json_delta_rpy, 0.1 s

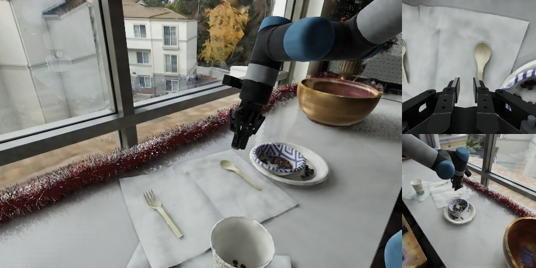R 469 -28 102, -1 34 -94, -6 -94 -34, 21. Camera 175 415 393, 62 -63 -46, -70 -71 3

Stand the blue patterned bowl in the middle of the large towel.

{"arm": {"position": {"x": -6.8, "y": -26.6, "z": -1.4}, "rotation": {"roll": 2.1, "pitch": -0.3, "yaw": 0.3}}}
